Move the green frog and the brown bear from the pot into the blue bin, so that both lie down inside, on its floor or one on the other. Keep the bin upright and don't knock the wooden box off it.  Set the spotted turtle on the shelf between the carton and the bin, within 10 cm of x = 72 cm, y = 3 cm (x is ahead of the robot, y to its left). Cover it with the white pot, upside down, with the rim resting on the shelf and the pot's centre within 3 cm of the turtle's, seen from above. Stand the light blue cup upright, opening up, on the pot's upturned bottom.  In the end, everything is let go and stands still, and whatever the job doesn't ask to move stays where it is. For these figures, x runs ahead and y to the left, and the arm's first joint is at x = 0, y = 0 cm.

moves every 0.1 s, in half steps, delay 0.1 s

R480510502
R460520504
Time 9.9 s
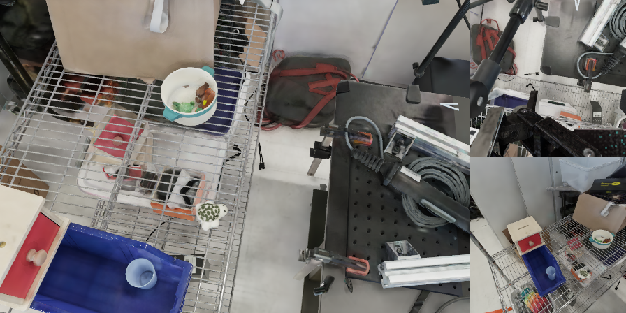C563 R570602372514599507499507400089e660513304

R435532509499502501460
R415542512497506503460
R406550514496508504460
R403554517494510505470
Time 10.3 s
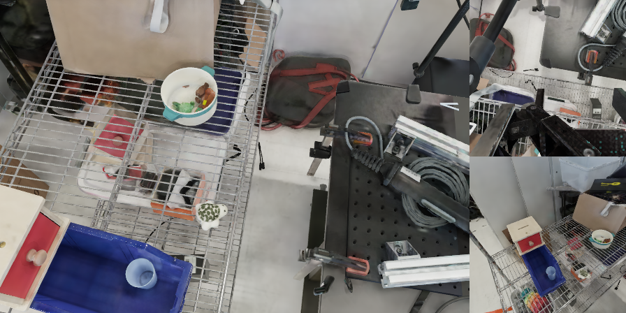C563 R563606372513599507500507400071e654511307

R405554518494512505480
R406554520493512507490
R427540516494510505500
R427540516494512505500
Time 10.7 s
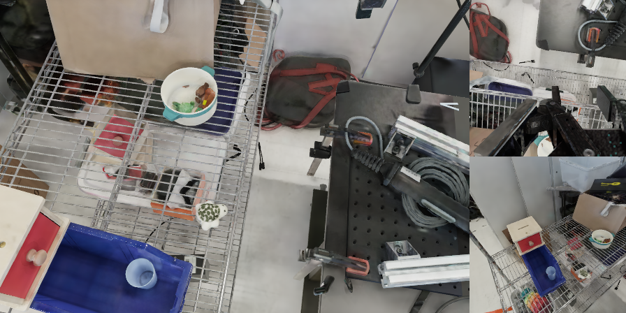C563 R550614374510599503496504400046e641509312

R425542516494512505500
R416548516493512507500
R432540515494510505500
R430544516494510505500
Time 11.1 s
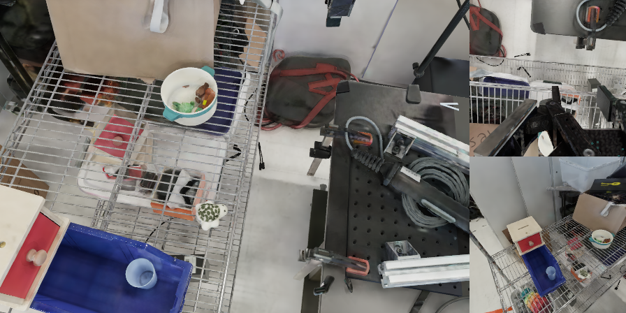C563 R540620375508600500492500400046e630509316

R425548516494510505500
R416552516493512507500
R433542516494508505500
R432546518494508505500
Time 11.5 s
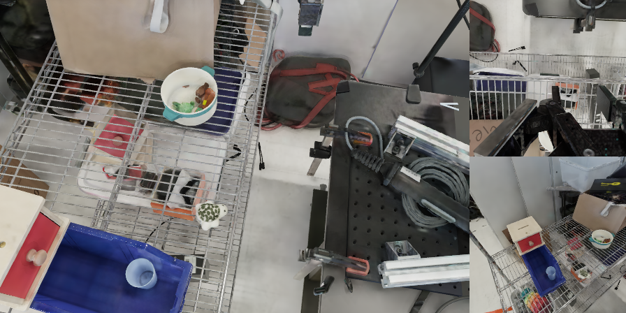C563 R529627376505600496486496401046e618511319

R426550518494506505500
R416554519493506507500
R433544516494504505500
R430548516494504505500
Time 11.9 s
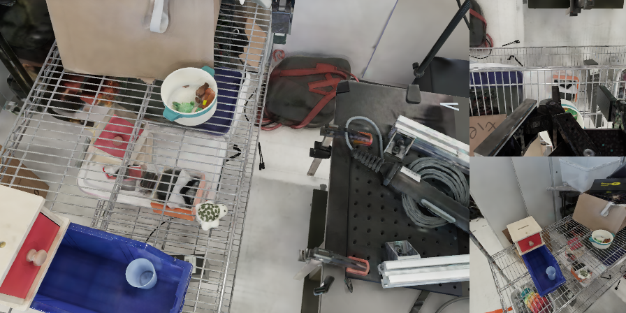C563 R521633377502600493483493402046e609513322

R425552516494506505500
R416558516493506507500
R432548512494504505500
R430552514494504505500
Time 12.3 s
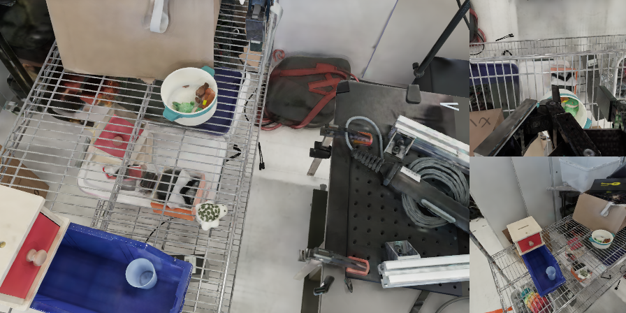C563 R512639378500599490479490403046e599518324

R427556516493504507500
R417560517491506508500
R434550518493504507500
R433554519493504507500
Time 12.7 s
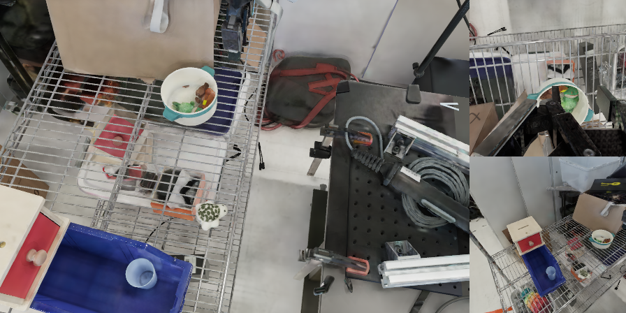C563 R502646379497599486476486404046e590523327

R429558518493506507500
R420562515491506508500
R436552514493504507500
R433558514493504507500
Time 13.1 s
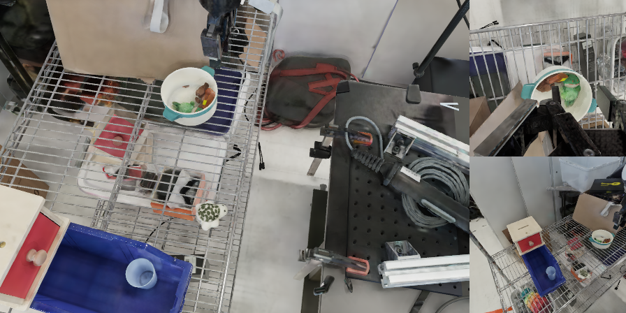C563 R493653380495598483473483405046e582530330

R430562514493506507500
R426564515491506508500
R437556512493506507500
R444556511494504505500
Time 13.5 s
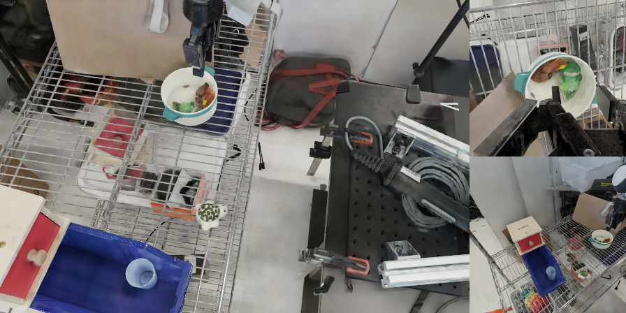C563 R485661381492598481471479407046e576538333

R452550510496504504500
R457544507496504504500
R462538506496504504500
R469534505497504503500
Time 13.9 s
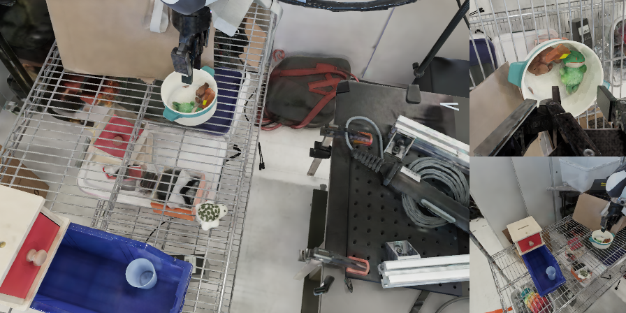C563 R479668382491597479471478407046e571545336

R473528503
R477524502497504503500
R479522501497506503500
R480522502497506503500
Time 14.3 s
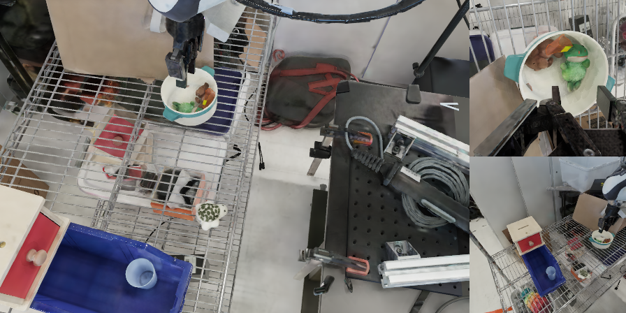C563 R476671382491597479471478407046e569549337

R480522502497506503500
R484518501497506503500
R489514502497506503500
R491510503497506503500
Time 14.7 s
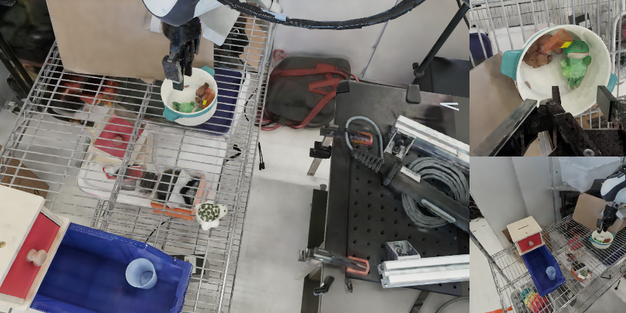C563 R474673382491597479471477407046e567551337

R493508501497506503500
R493506501497506503500
R494506500497504503500
R496506501
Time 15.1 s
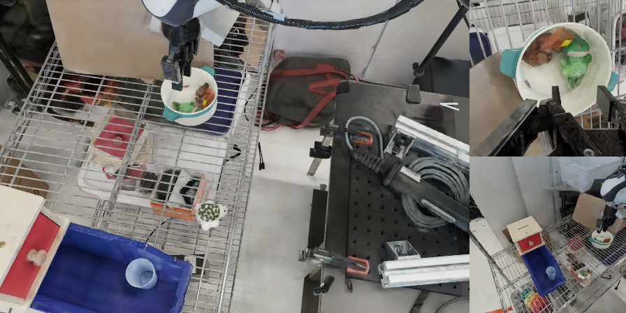C563 R474673382490597479470477407046e567551338

R499506501
hold
hold
hold
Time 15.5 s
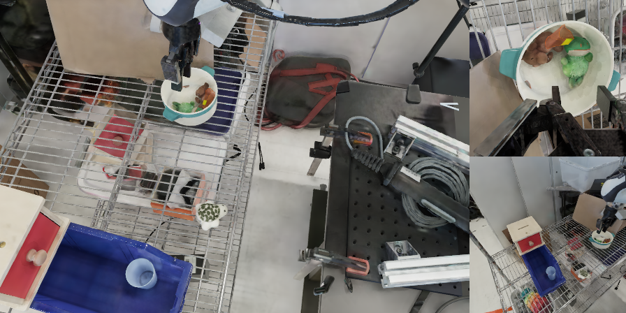C563 R473674382489597478470476408046e567552338

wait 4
R505516490499508499500
R506532480499514499500
R506554475501516499500
R509568469501514499500
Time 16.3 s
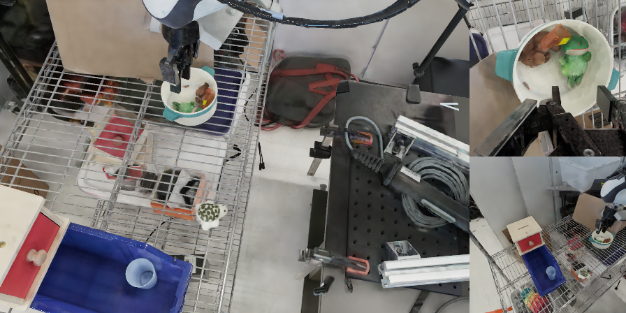C563 R473677381487597478465475410046e567553338

R509568472501510499500
R506562478
R506550486
R503540492
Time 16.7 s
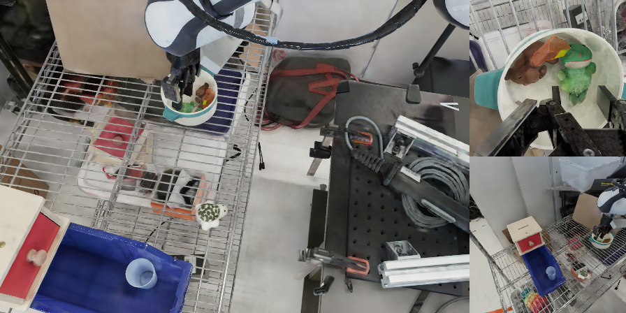C563 R473686378487597478461475411046e565556338

R503530494
R500524497
R499518499
R497516500
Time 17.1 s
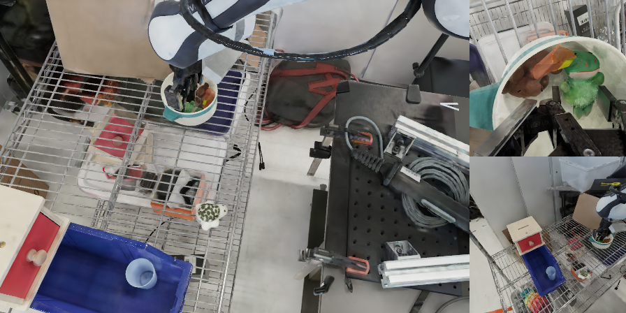C563 R474691377487597479461475411046e564559338

R497510500
R497506500
R497504500500498500460
R497502500500498500460
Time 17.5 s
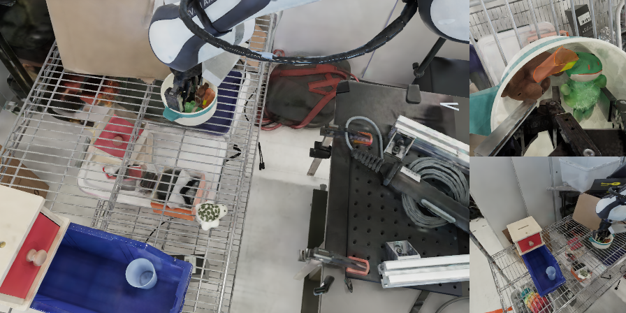C563 R473692377487597479461475411045e563560338

R499502499500498500460
R501502499500498500466
R501502499501498499471
R501500499501498499471
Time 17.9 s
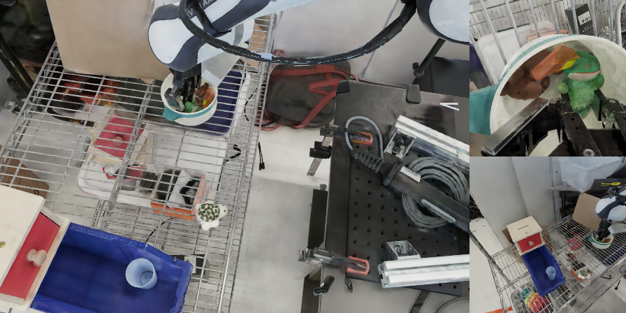C563 R473692377487597479461475411030e563560338

R501500499500498500471
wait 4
R503492503
R504486504
R507470507
R510456510
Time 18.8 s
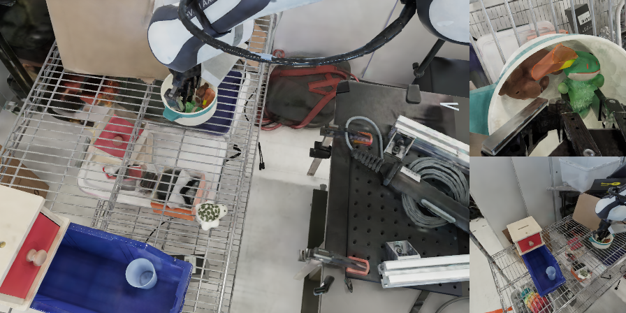C563 R473692377487597479461475411030e563560338

R512434513
R518418513
R524408511
R531404509
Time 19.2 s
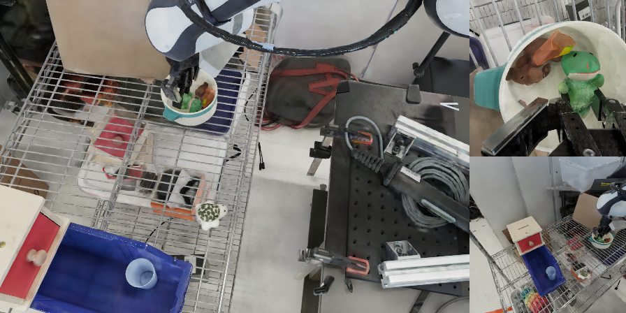C563 R471686380485597480461476411030e564558338

R534428504497498494490
R535452497499498493490
R534474493499498493490
R533488491499500493490
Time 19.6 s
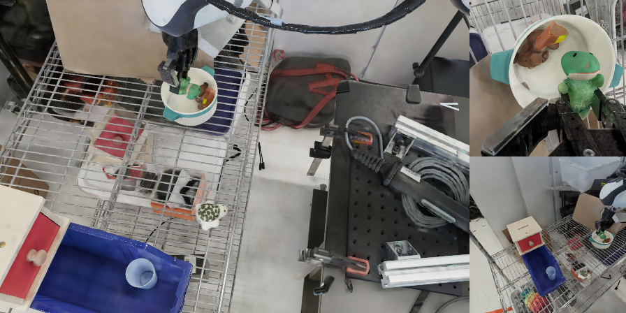C563 R472677382485597479462475411030e567553338

R530490491499500493490
R529488492
R521486494
R516486496
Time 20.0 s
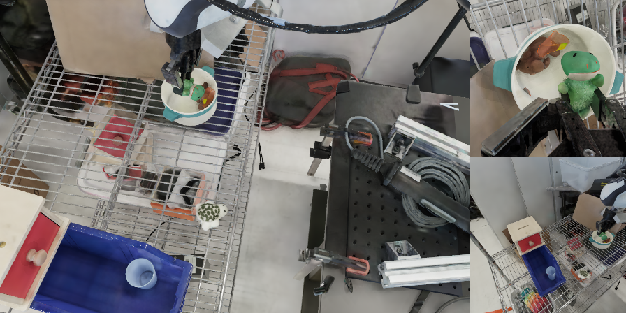C563 R474677381487597479462476411030e567552337

R509490497
R504496499
hold
R499504501
